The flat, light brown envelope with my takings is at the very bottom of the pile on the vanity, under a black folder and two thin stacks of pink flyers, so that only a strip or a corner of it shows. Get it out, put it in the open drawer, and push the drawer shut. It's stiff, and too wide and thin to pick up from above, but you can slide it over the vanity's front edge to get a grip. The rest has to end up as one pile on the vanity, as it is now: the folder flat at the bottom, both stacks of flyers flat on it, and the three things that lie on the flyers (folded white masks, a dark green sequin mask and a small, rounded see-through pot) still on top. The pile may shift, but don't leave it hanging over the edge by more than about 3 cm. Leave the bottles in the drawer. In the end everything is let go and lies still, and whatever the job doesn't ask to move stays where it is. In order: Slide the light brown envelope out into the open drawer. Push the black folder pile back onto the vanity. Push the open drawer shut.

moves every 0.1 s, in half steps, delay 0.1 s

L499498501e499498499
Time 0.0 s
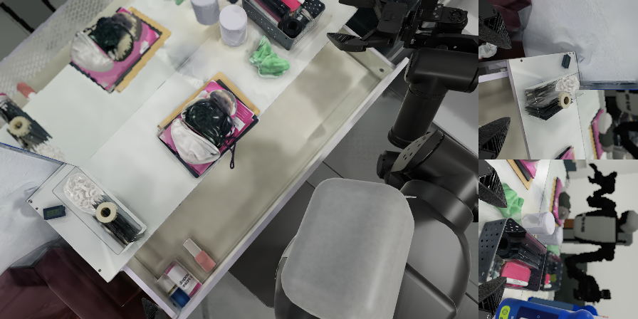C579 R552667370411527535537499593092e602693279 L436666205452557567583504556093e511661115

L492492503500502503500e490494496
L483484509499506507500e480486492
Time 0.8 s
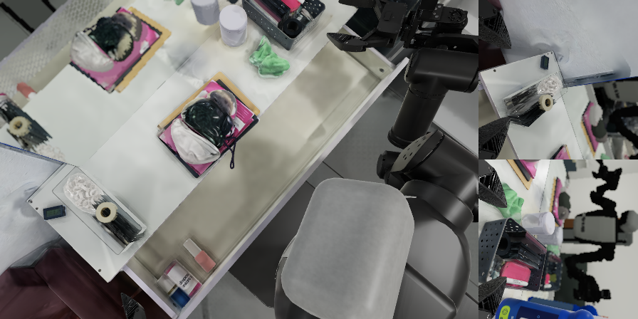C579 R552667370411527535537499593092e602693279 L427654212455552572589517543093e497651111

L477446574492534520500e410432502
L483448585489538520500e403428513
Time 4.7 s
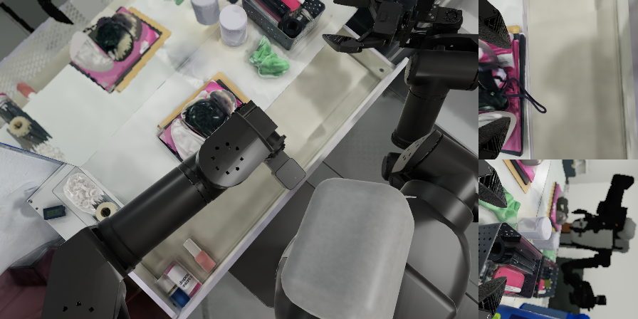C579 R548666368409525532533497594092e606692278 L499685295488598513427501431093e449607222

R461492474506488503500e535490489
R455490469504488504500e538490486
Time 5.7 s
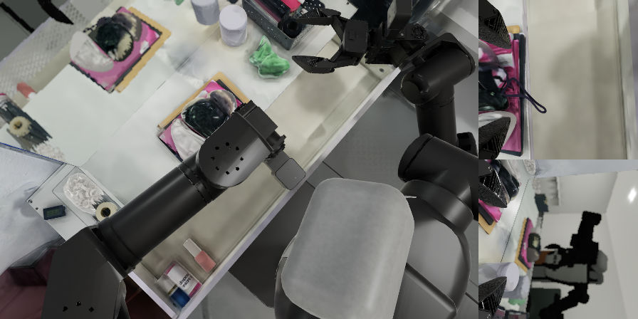C579 R525657348401506513514506599092e626684272 L499685295488598513427501431093e449608222

R466490446469494515500e548466487
R470498447465496514500e546466486
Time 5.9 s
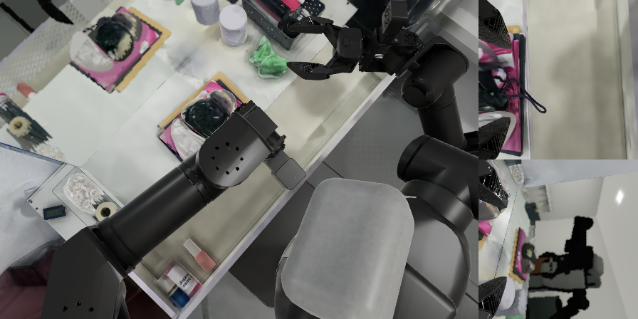C579 R521655343401501511511516598092e631681271 L499685295488598513427501431093e449608222

R475502454461500512500e545464487
R481510460455502510500e544462489
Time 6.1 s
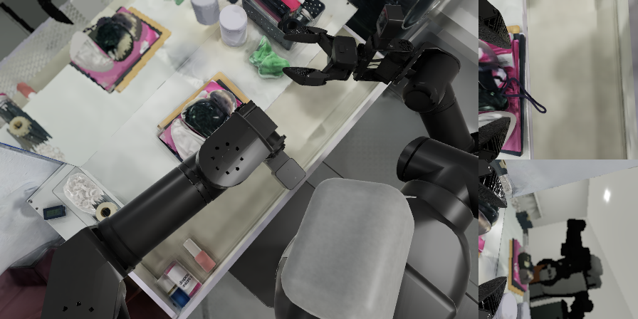C579 R518654338401496511509530595092e635678270 L499685295488598513427501431093e449608222

R485518464451502506500e541462492
R488526469449504501500e538462495
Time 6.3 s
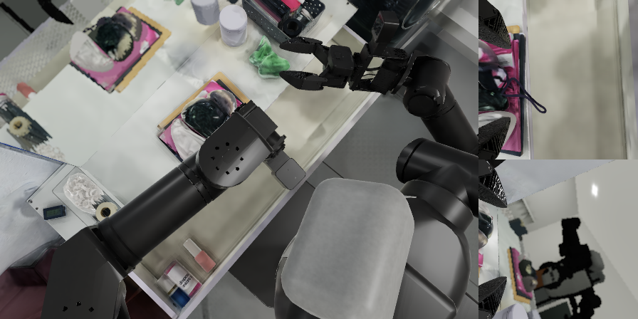C579 R516655335401495513509546589092e640674268 L499685295488598513427501431093e449608222

R491534472449506499500e535460495
R494544475446506496500e534460496
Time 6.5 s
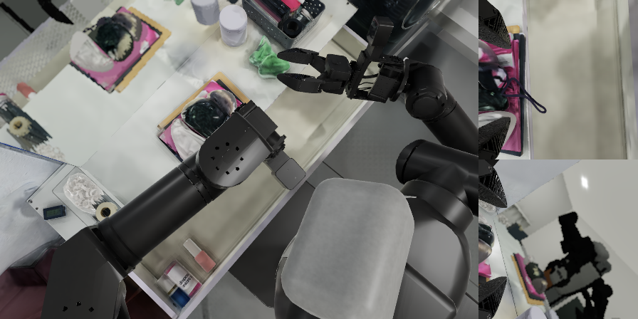C579 R515657332401496516511561579092e643670268 L499685295488598513427501431093e449608222

R498554473445506492500e530462498
R501560473446506490500e527462498
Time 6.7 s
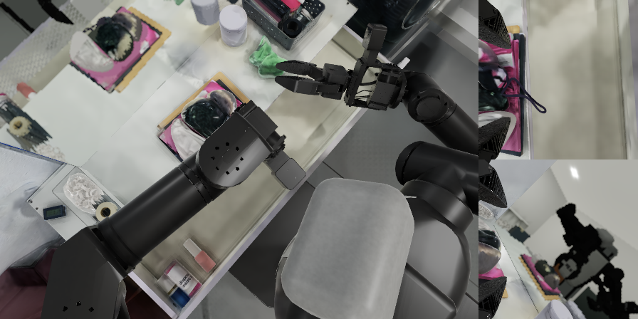C579 R515661330402501519514575565092e646667267 L499685295488598513427501431093e449608222

R503564470447506489500e525464499
R508568466449504484500e523466499
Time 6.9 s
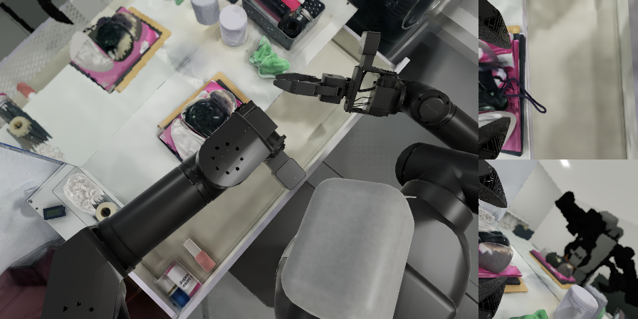C579 R515667328402508521518585549092e649663267 L499685295488598513427501431093e449608222

R509568462451504484500e520468499
R510564463456504486500e518470501
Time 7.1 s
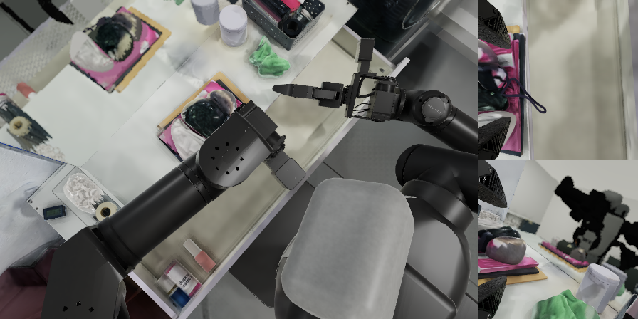C579 R516674325404517520523592532092e651660267 L499685295488598513427501431093e449608222

R512560459459502486500e514474502
R512552461464500485500e511478503
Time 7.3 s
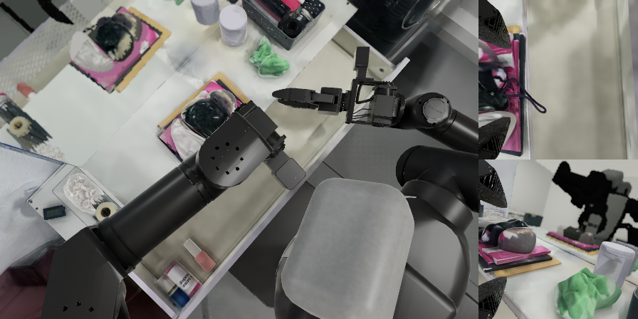C579 R517680322405525518528594517092e653657267 L499685295488598513427501431093e449608222

R510544466470500488500e509482503
R509534470477500489500e507484501
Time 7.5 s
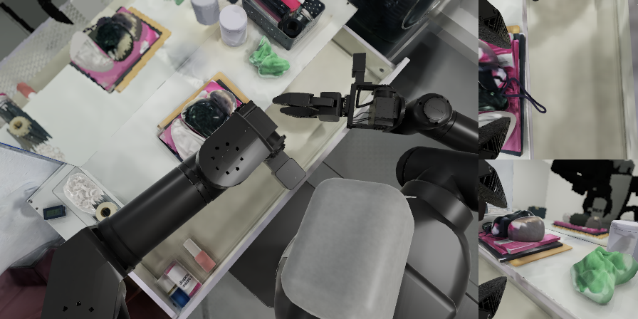C579 R518685318406532515533594506092e654655268 L499685295488598513427501431093e449608222

R508526477483500492500e506488500
R504514484490500496500e503492500
